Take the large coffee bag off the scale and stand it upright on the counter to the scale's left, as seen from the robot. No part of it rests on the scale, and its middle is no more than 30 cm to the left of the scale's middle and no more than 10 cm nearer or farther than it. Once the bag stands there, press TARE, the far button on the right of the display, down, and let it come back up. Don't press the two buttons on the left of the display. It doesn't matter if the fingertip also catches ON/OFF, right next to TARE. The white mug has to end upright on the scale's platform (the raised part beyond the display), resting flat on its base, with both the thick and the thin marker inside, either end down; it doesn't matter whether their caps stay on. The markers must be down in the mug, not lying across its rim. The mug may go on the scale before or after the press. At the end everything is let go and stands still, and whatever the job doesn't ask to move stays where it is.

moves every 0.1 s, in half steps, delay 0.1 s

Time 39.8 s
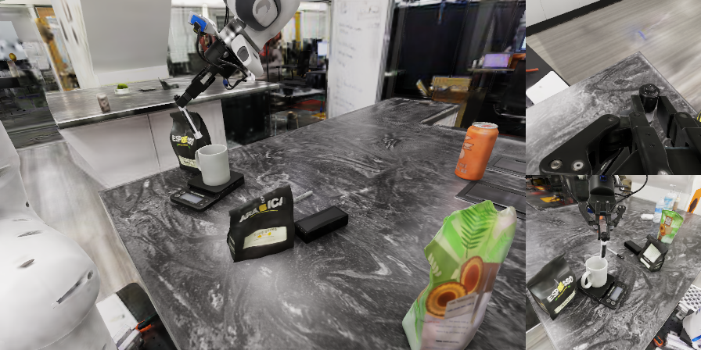C527 R456537420419559497495499600016e440477329

R551520529495498507490
R522498518
R511486509
R507484505
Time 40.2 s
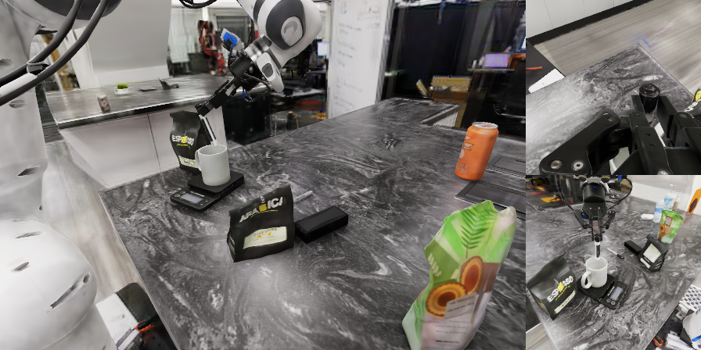C527 R460539423418557495493499600016e446481336

R506490503
R504496504
hold
hold
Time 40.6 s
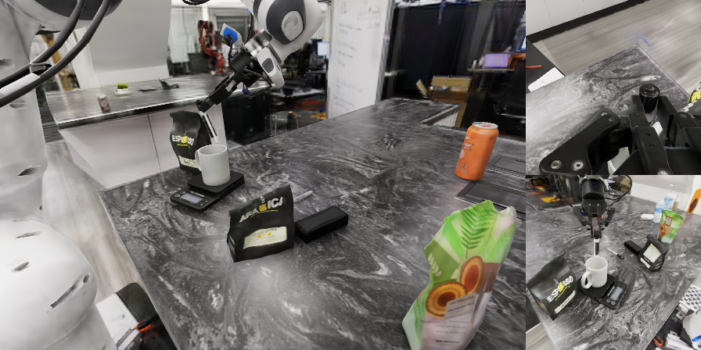C527 R461538423419558495494499600016e446481336

hold
hold
hold
hold
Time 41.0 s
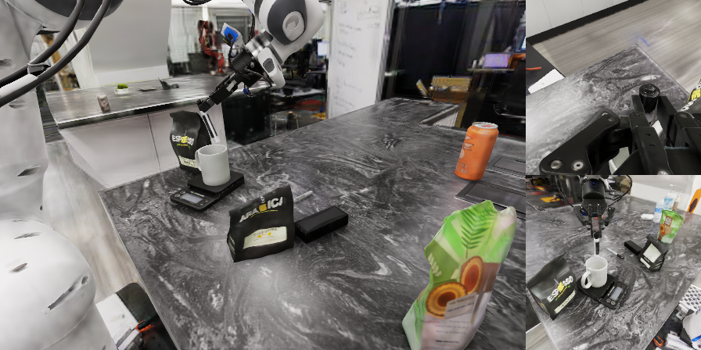C527 R461538423418558496495500600016e446481336

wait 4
R500526500
R500550498
R500582498
R500606498
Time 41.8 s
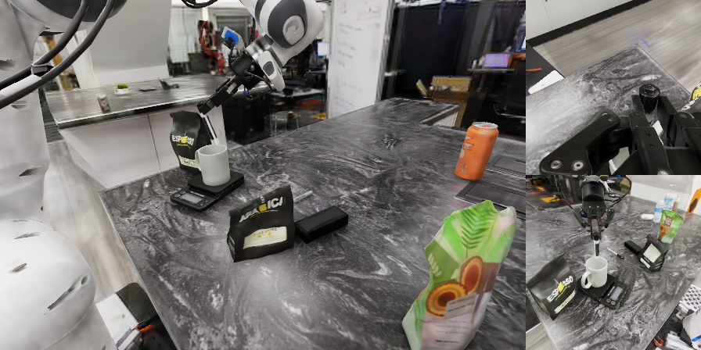C527 R461543424418556496496501600016e447482338

R500616496
R499616494
R499596492504496496490
R501576490503496494490
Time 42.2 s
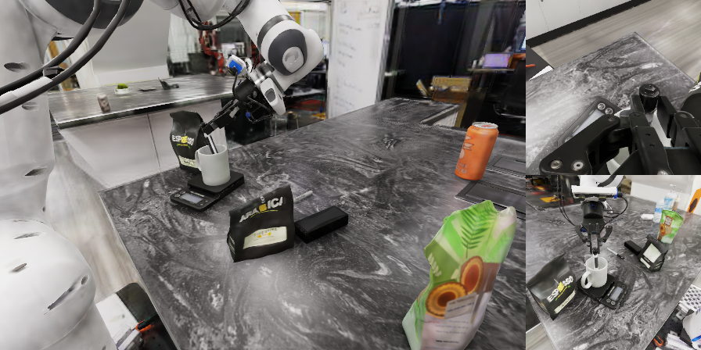C527 R461556425416555496497501600016e448483340

R501548488503496494490
R501528488503496492490
R501518488503496492517
R501514488505496491517
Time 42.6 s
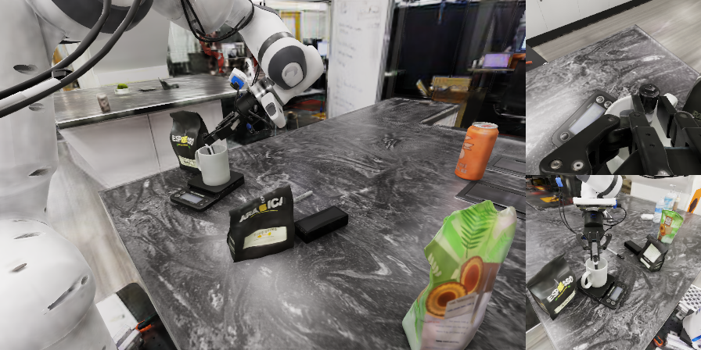C527 R461561425416554497497502600020e449484341

R501514488503496492517
R501514488503496492508
R499512488503496492500
R497506488501496494500
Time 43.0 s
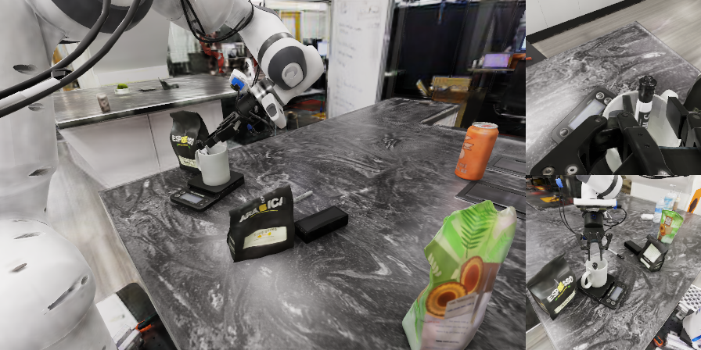C527 R461562424417556496496500600033e449484341

R495502492
R496498496
hold
hold
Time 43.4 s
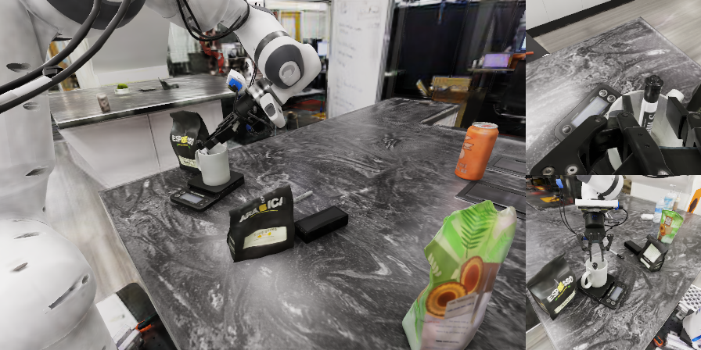C527 R460562423418558495494500600033e448483340

hold
R518474500
R534446501
R585444490501488492500
R631450480503476486500
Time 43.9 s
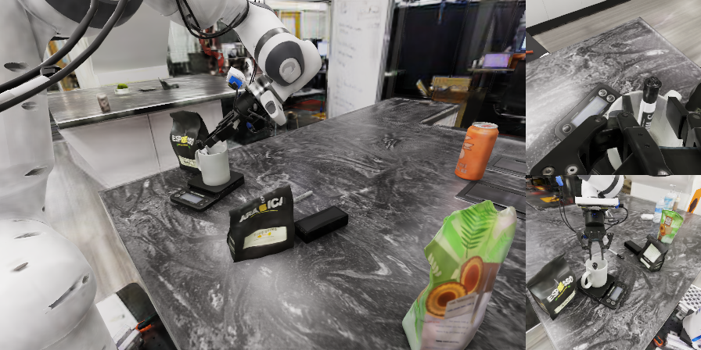C527 R463559423420559495493499600033e449484340

R664488471504464478509
R680528473504456478509
R682560475502452478509
R681576477502450478500
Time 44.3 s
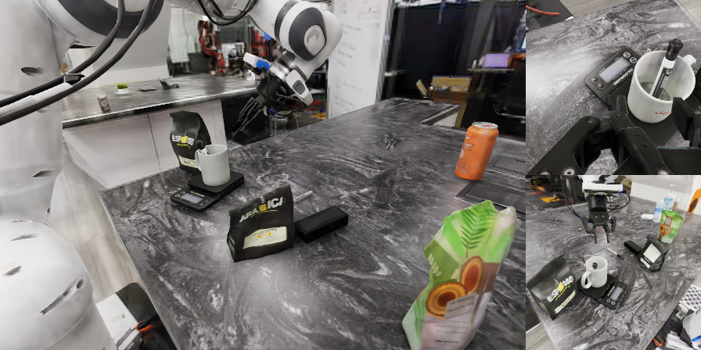C527 R487558416432572485475497597043e454488344

R679580477504450478500
R676574476506450477500
R674574476510450479500
R673580476512452477500
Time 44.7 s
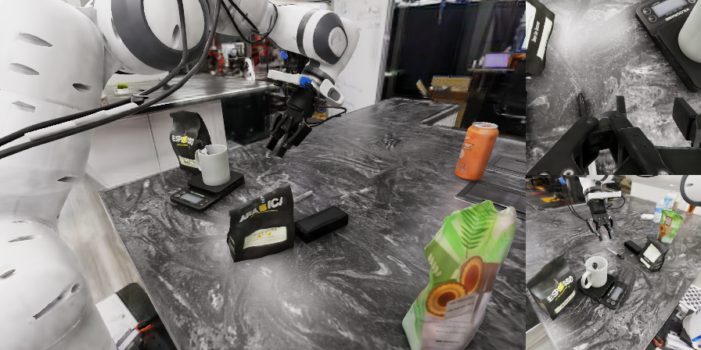C527 R512570411449581472451500587045e463497350

R637590479510462483500
R601598481509472489500
R557572489504482496500
R529546493502490500500
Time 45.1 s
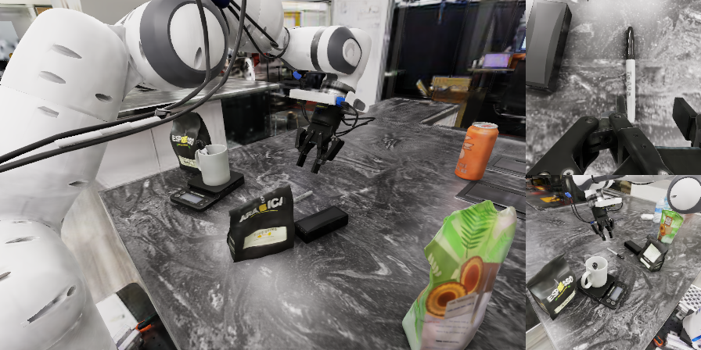C527 R529583407461587468437500578045e467502353

R512522497
R508508499
R506506499
R506506497
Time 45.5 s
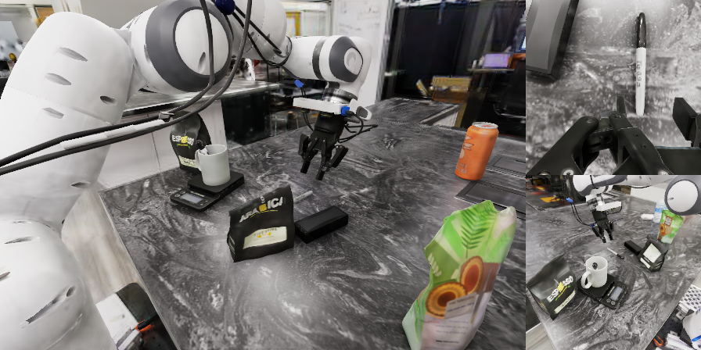C527 R530584407462587468436500577045e468503353

R506506497
R506506497
R504506500
R504504500
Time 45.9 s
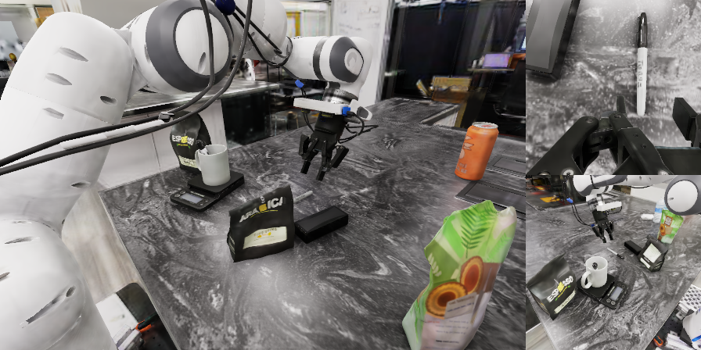C527 R530584407462587468436500577045e468503353

hold
R502500504
R500498504
R498496502
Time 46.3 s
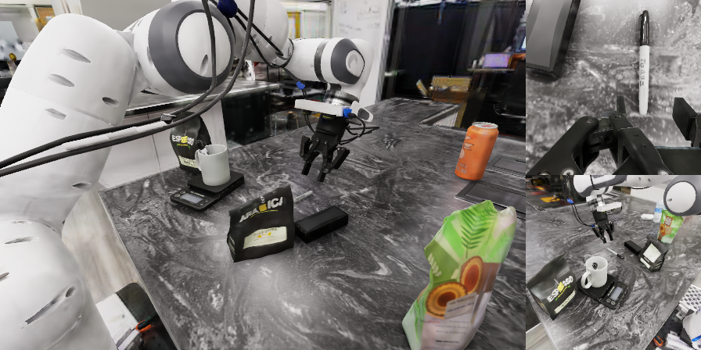C527 R531585407462587468436500577045e468504354

R498496500
R496496500
R496498498
hold
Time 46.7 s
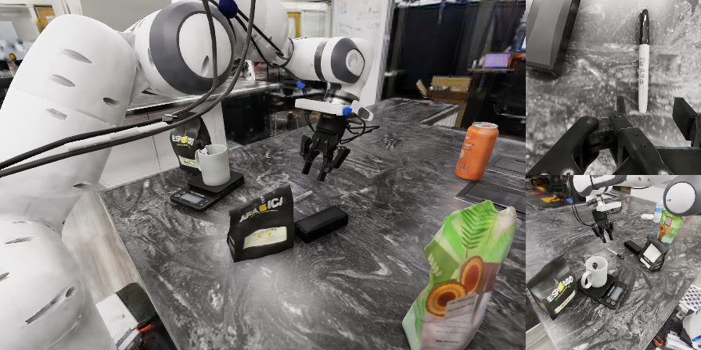C527 R531585407462587468436500576045e468504354

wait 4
R492522499500502500500
R484542496500504500500
R479562494500506500494
R477572494502506498494
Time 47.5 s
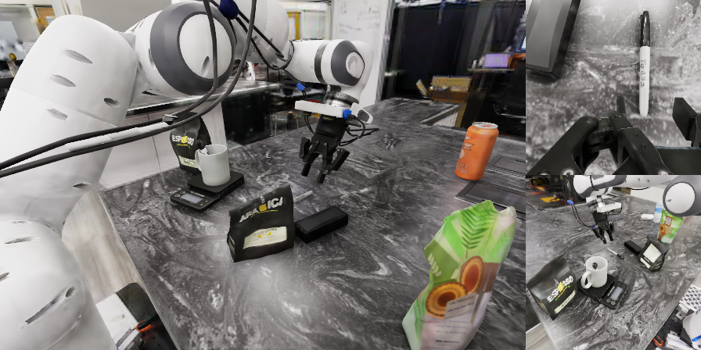C527 R530588406461586467436500577043e469504354

R480562500
R480548504
R482526506502504498492
R487514507502504498492
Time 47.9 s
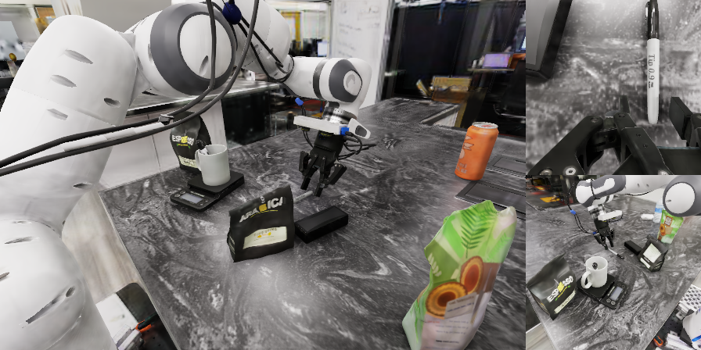C527 R529596405460586467436500577033e468504354

R489506509504504498494
R491506509504504498500
R491506509504504498500
R491506509504504498500
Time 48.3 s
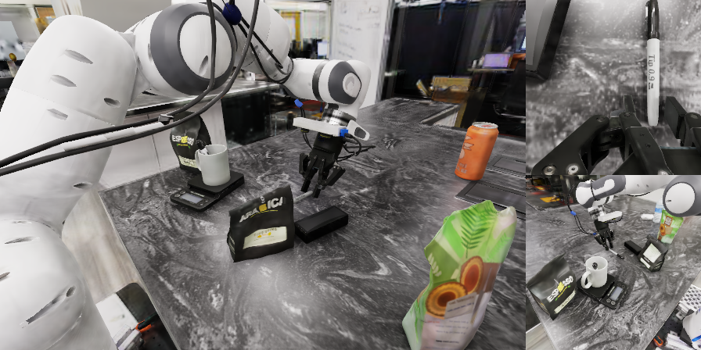C527 R529596405461586467436500577030e468504354

R489504507
R489502507
R490502505
R492502501
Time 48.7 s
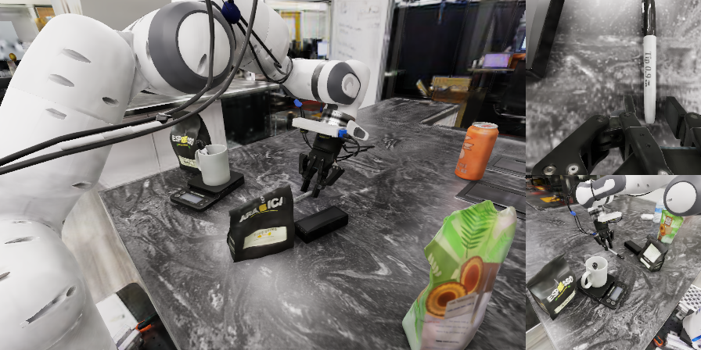C527 R528597406461587469437500578030e468503354

R494502499500502500470
R494502499500502500470
R498502496500500500474
R501502494498500500484
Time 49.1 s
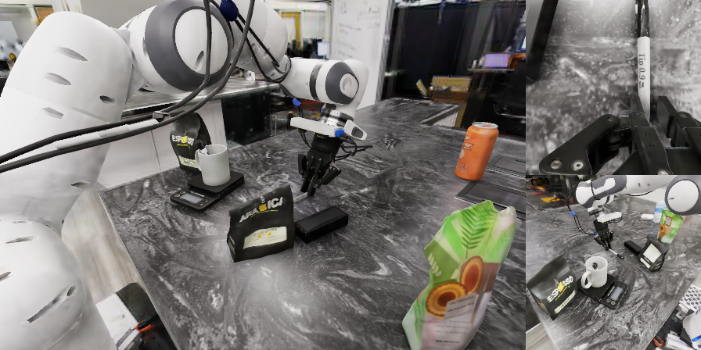C527 R527596407460587470438499578009e467503354

R505498493498498500491
R505498493498498500491
R505498493498498500491
R505498493
R505498493
R505498493
R505498493
R503468494500498498491
R503438494
R488390497509486493491
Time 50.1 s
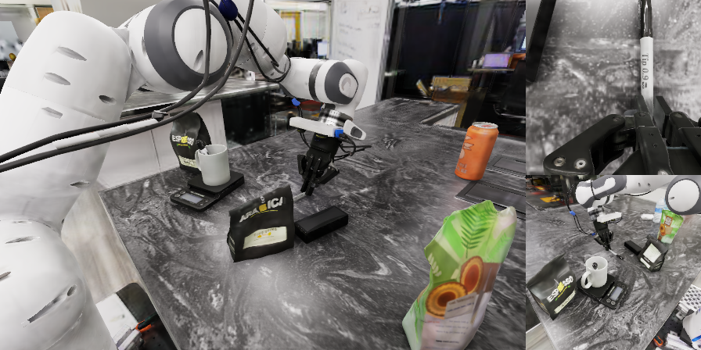C527 R526595407460587470438499578009e466501352

R474350500519474488491
R448338507532456481491
R420342507544442476491
R404370505552434471491
